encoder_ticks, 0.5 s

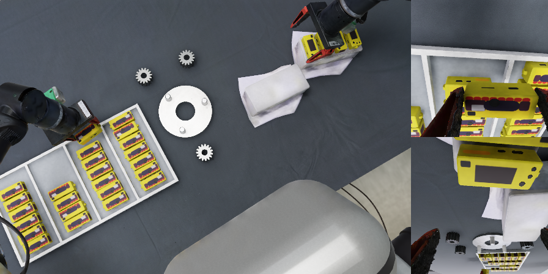R joints 26 106 -74 11 -57 129, 399 -379 126, 11 44 -89, -97 23 -1, 84. L joints -28 159 -109 2 78 -52, 512 155 71, -10 -13 -99, 4 -99 13, 60. Camera 217 8 919, 15 -10 -98, -55 -84 0
2341,3251,1210,2178,1395,3512,84,1728,3860,808,2069,2935,1457,60

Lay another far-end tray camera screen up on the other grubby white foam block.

2335,3279,1142,2475,1488,3222,87,1680,3878,750,1854,2880,1408,47
